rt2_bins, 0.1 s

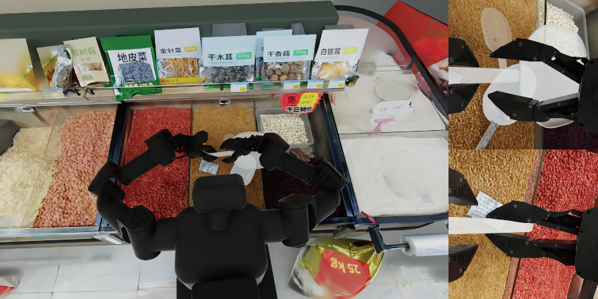R 441 -42 190, 23 58 -78, 95 5 31, 56. L 441 4 187, 15 -61 -78, -99 -4 -16, 22. Camera -195 -9 1281, 52 -3 -85, -8 -100 -1

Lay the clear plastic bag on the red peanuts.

0 126 125 134 130 128 127 120 131 132 127 126 128 134 255
